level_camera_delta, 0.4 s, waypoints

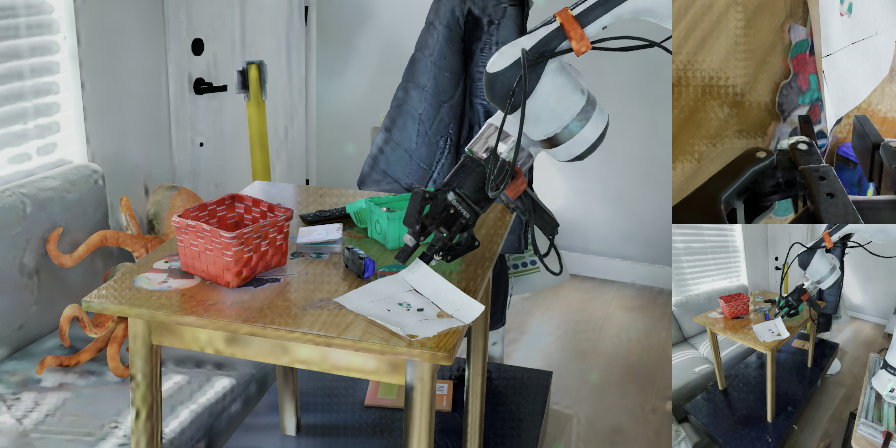R 106 454 1152, -64 71 -29, -65 -70 -28, 27. Camera 486, 0 33 95, 100 0 0

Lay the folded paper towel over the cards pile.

R508488511499501499499
